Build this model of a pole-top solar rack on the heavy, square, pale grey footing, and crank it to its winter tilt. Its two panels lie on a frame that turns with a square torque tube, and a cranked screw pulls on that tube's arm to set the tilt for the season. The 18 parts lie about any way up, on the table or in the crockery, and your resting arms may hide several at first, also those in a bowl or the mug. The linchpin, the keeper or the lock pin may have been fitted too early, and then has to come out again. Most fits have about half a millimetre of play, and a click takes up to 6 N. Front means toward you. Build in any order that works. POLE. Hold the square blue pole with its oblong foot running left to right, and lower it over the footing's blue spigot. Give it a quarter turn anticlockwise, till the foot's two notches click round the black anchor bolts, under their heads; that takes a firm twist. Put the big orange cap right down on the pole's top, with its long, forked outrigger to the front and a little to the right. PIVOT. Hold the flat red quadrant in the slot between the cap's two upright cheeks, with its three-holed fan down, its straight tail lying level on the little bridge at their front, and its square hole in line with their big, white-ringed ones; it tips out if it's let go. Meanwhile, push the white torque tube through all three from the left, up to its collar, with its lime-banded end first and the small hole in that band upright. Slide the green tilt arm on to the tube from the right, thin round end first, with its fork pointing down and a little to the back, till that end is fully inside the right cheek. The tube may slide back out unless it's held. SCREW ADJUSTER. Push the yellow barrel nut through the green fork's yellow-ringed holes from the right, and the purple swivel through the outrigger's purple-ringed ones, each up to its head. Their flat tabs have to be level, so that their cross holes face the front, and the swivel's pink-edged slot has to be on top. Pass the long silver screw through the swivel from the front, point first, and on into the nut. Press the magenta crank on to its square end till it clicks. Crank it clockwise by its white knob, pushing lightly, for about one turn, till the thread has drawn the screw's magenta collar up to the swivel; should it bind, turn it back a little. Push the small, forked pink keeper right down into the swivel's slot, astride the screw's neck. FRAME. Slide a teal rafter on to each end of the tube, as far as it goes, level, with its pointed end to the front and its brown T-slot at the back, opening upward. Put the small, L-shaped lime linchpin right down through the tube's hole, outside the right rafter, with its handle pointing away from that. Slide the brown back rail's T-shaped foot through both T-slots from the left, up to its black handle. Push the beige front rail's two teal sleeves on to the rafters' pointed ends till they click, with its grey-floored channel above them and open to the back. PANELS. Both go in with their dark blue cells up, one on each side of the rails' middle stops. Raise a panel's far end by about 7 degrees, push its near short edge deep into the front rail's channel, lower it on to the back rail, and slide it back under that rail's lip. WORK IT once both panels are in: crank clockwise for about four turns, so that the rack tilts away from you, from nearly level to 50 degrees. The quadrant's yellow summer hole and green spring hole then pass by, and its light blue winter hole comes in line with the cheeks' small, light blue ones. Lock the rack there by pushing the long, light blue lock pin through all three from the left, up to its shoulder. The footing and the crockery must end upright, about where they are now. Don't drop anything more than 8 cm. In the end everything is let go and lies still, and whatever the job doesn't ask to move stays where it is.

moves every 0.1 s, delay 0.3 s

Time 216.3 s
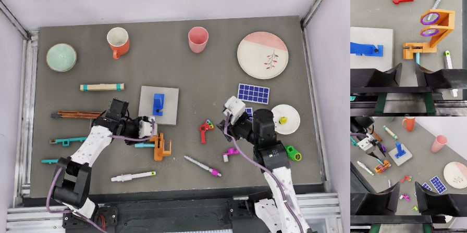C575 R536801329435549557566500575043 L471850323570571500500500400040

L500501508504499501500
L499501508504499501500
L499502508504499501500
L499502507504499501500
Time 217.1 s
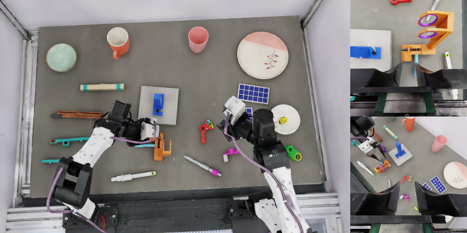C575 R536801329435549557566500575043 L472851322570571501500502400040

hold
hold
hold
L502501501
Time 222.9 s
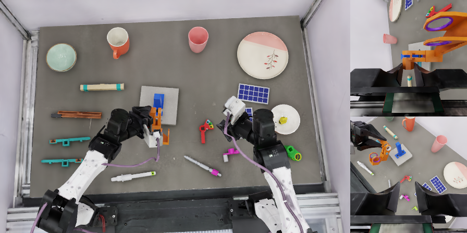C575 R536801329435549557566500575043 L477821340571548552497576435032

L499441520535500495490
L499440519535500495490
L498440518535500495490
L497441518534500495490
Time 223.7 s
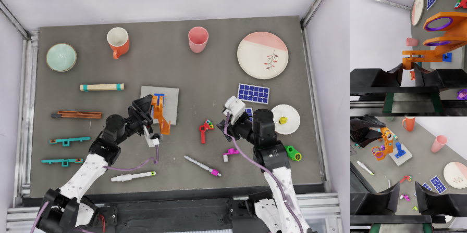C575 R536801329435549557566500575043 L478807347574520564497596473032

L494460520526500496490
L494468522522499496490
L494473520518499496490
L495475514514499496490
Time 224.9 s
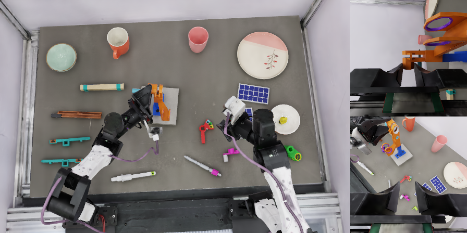C575 R536801329435549557566500575043 L478807356574505567498600495032

L493487505506498499490
L493487504506498499490
L493487504506498499490
L493487504505498499490
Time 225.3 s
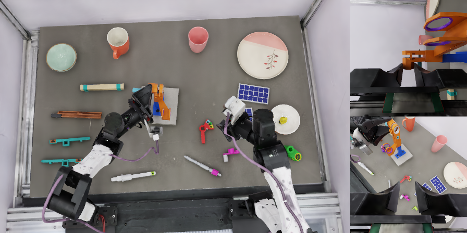C575 R536801329435549557566500575043 L478807356575504567498600496032

L493487504505498499490
L494488504505498499490
L496488503505499499490
L498488501505500499490
L499490501504500499490
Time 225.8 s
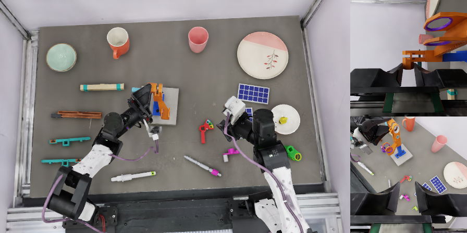C575 R536801329435549557566500575043 L477807356574504567498600497032

L500493500
L501495500
L501497500
L501498500
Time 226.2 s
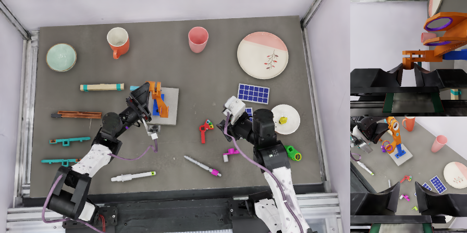C575 R536801329435549557566500575043 L476805357573501568499600500032

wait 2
L501498499
L500498499502500499490
L500499499
L499501498502500498490
L499507498
L499513498
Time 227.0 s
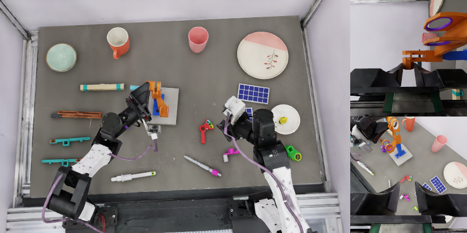C575 R536801329435549557566500575043 L476803357574499568499600502032

L499518499497500501490
L499517499496500501490
L499513499497500501490
L499512499497500500490
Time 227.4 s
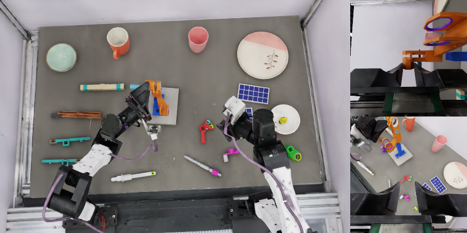C575 R536801329435549557566500575043 L476803357574496567500600505032

L498512499497500500490
L498512499497500501490
L498512499496500501490
L499511499497500501490
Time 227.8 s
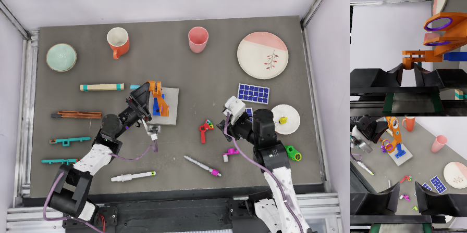C575 R536801329435549557566500575043 L476803357574496567501600506032

L499509500
L500507500
L500503500
hold
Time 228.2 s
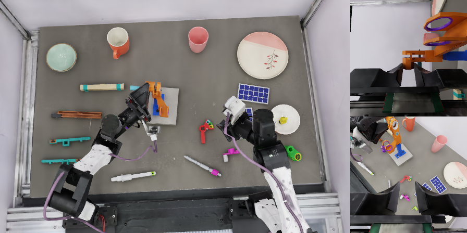C575 R536801329435549557566500575043 L476805356574497567500600504032

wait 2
L500500500
L500501499
L500503499
L500504499
L500506500
L500508501
L500508501500500499490
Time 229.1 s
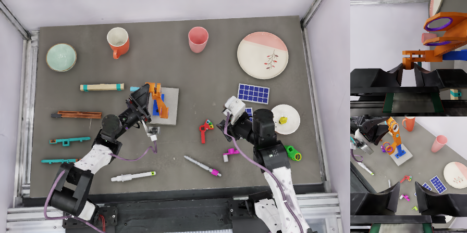C575 R536801329435549557566500575043 L476807356574499567499600502032

L500504500
hold
L500497500
L500497500
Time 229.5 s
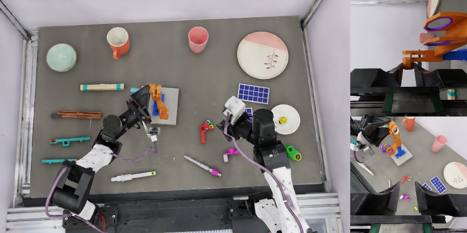C575 R536801329435549557566500575043 L476810356574500567499600501032

L500497500
L500498500
hold
hold
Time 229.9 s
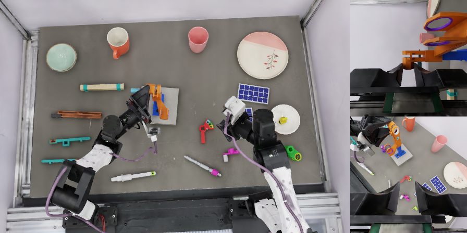C575 R536801329435549557566500575043 L476810356574499567499600501032

hold
L500502500
L500504500501500499490
L500507500
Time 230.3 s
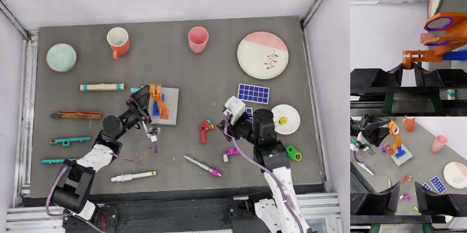C575 R536801329435549557566500575043 L476809356574498567500600502032

L500509501500500500490
L500511501
L500511502
L500511502
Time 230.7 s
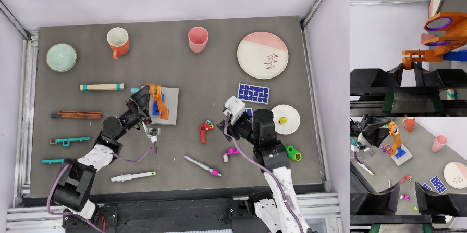C575 R536801329435549557566500575043 L476810356574496567501600504032

L500511503497499502490
L501510503497499502490
L501510503496499502490
L501510503496499502490
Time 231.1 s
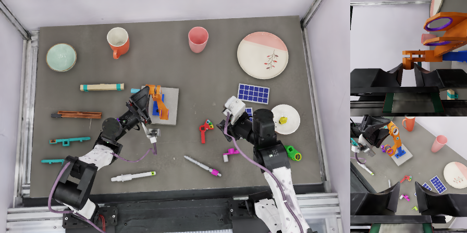C575 R536801329435549557566500575043 L476810356574495567502600505032

L501510503496499502490
L501510503497499502490
L501510503497499502490
L501509502497500502490
L501505502
L501493500
L501490499
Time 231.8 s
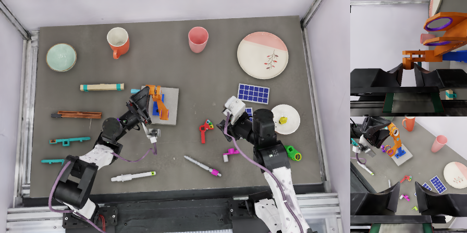C575 R536801329435549557566500575043 L476813356574497567501600502032

L501490500
L500494500502500500490
L500498499501500500490
L500501499
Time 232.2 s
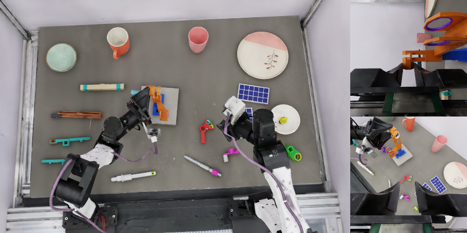C575 R536801329435549557566500575043 L475815357574500568500600500032

L500504499
L499503499
L499507499500500500490
L499509499
L500512499
L500513499499500500490
L499511498
L499508498
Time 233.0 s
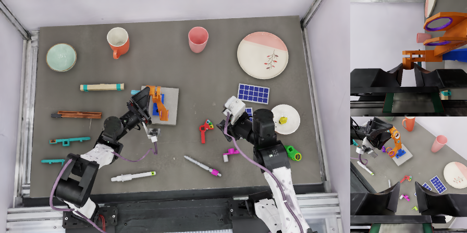C575 R536801329435549557566500575043 L476816357574500567500600500032

L499508498
L499508498
L499508498
L499507498
L499507498
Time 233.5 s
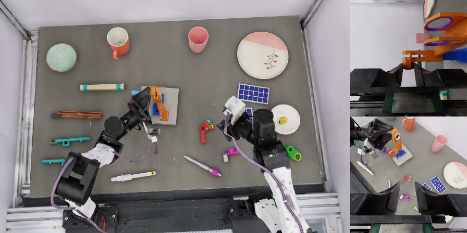C575 R536801329435549557566500575043 L476817357574501567500600500032

L499506498
L499506499
L499506499
L499506499
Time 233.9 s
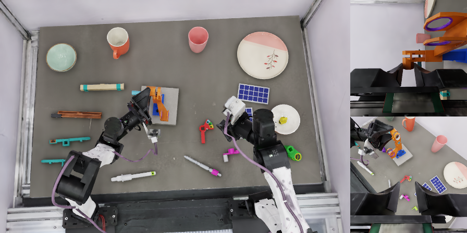C575 R536801329435549557566500575043 L476817357574499567500600501032

L500506499
L500505499
L500505499
L500506499
L500505500
L500505500
L500505500
L500505499
L500502500499500500490
L500499500500500500490
L500499500500500500514
L500499500500500500507
L500499500500500500507
L500498501
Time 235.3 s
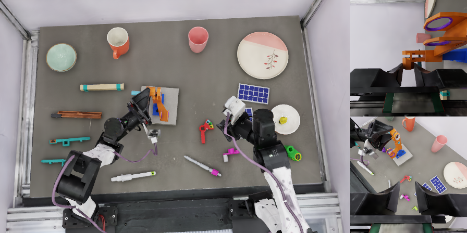C575 R536801329435549557566500575043 L476817357574499567500600501032

L500497501
L500497501
L501497500
L497496497
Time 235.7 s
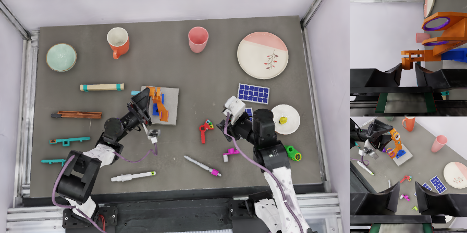C575 R536801329435549557566500575043 L475818357574500568500600501039

L494495493502501499500
L491495491
L490496489
L489495491
L489496492
L489496492501500500500
L489496492
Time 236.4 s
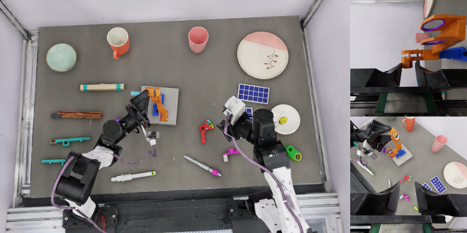C575 R536801329435549557566500575043 L474818354574499568500600501039

L490496493
L493496495
L496488498504501499500
L498481499506501498500
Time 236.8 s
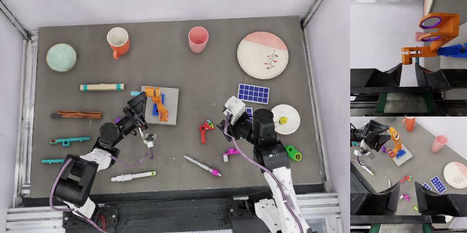C575 R536801329435549557566500575043 L472819352573501568500600499039

L498479499507501498500
L498479500507501498500
L498480500507501498500
L499483500506501498500
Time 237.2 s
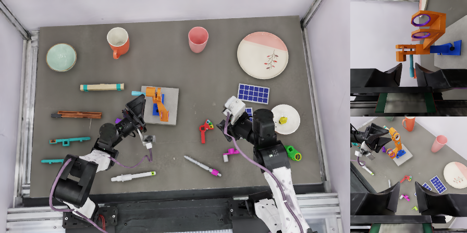C575 R536801329435549557566500575043 L471822352573504568499600495039

L500487500505500499500
L501490500504500499500
L500493500
L500496500
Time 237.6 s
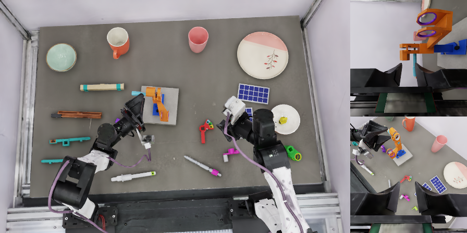C575 R536801329435549557566500575043 L470819351574501568500600499039

hold
hold
hold
hold
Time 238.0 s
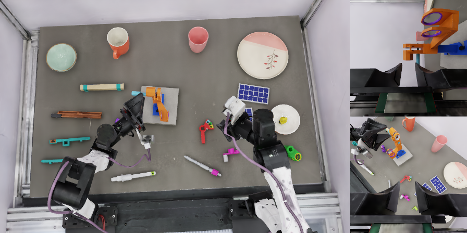C575 R536801329435549557566500575043 L470817351574499568501600501039

L492501494502503500500
L484500487504506500500
L473507488503506501500
L470512490502505502500
L478510493502505502500
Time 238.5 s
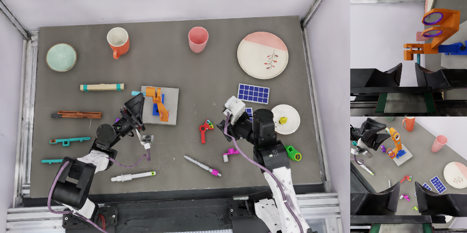C575 R536801329435549557566500575043 L468817351574498567501600503039

L485514496500503502500
L490519499498502502500
L490524501496501502500
L490525502495500502500
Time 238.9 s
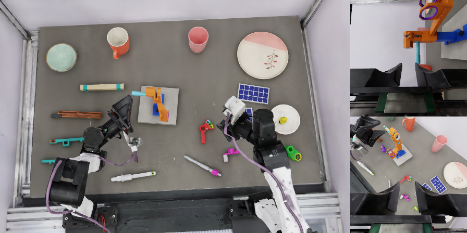C575 R536801329435549557566500575043 L459817349575496566501600506039

L491522502495500502500
L495519501496500501500
L499518502495500501500
L502519504495500501500
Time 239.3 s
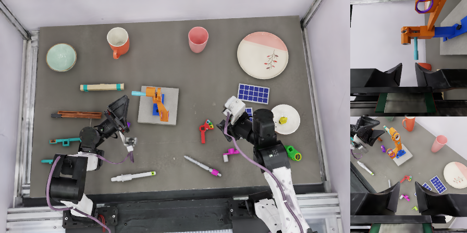C575 R536801329435549557566500575043 L455820350575496566500600506039

L503519506494500501500
L505519508494499501500
L504516508495499501500
L503513508496499501500
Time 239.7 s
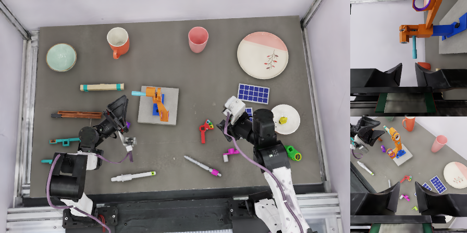C575 R536801329435549557566500575043 L455821350575497566500600505039

L502512507496499501500
L503513506496500501500
L503513506496500501500
L503513506496500501500
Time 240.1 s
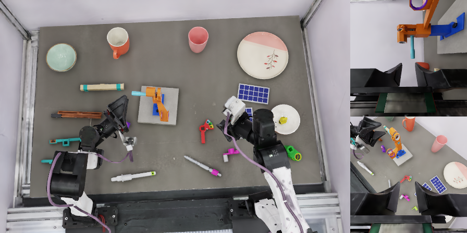C575 R536801329435549557566500575043 L455822351575498566500600504039

L502511504496500501500
L502508502
L501504501
hold
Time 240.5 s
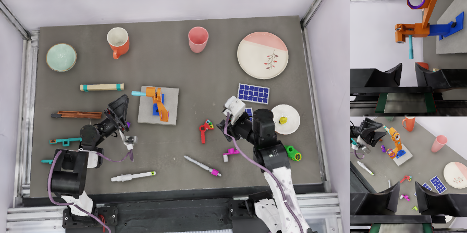C575 R536801329435549557566500575043 L455824352575499566499600502039

hold
hold
hold
hold
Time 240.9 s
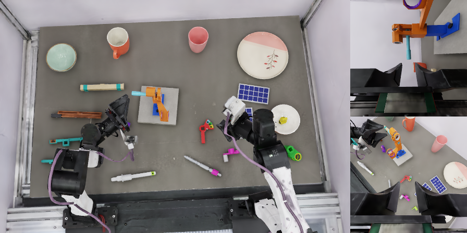C575 R536801329435549557566500575043 L455825352575501566499600500039

L501498501502500498500
L501496502503499497500
L503497503503499497500
L504494503504499496500
L506492505504500496500
L506494507503499496500
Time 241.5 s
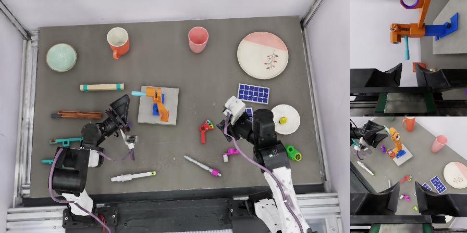C575 R536801329435549557566500575043 L456827353574501567499600500039

L507494508502500497500
L507494507502499497500
L506494506
L506495505
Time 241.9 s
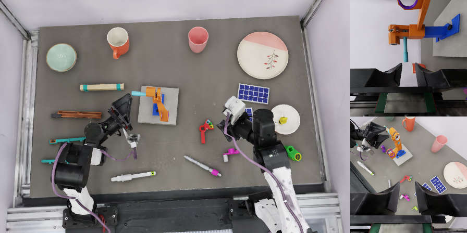C575 R536801329435549557566500575043 L458828355574499567500600501039

L506494504501500498500
L506493505
L504495503
L502498502
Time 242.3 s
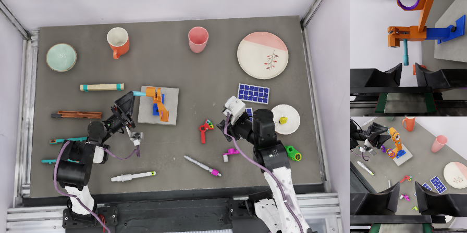C575 R536801329435549557566500575043 L460827357574498567501600502039

hold
hold
hold
L500501500499500499461
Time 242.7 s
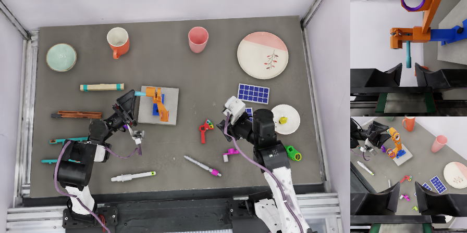C575 R536801329435549557566500575043 L461825357575497567501600504039

L500501500499500499461
L500501500499500499475
L500501500499500499486
L500501500499500499486
L500500500500500500486
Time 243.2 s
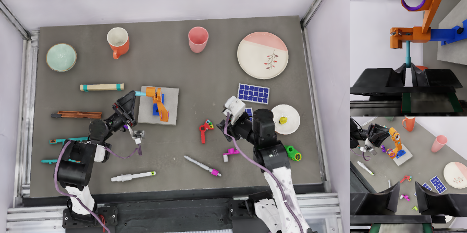C575 R536801329435549557566500575043 L461826358574497567502600503015

hold
hold
hold
hold
